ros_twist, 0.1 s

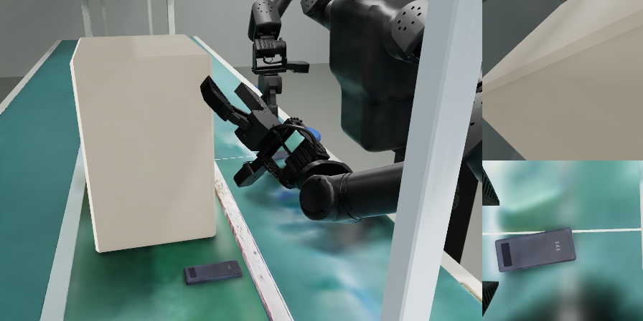R 150 -328 99, 1 -3 -100, 3 100 -3, 75. L 393 110 366, 41 -73 54, 73 62 29, 108. Camera 562 998 566, -22 -90 -38, -97 24 0

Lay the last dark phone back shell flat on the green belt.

right_twist: {linear: {x: -0.040, y: 0.013, z: -0.004}, angular: {x: 0.03, y: 0.01, z: 0.23}}
right_gripper: {position: 0.076}
left_twist: {linear: {x: 0.005, y: -0.020, z: 0.015}, angular: {x: -0.13, y: -0.18, z: -0.06}}
left_gripper: {position: 0.108}
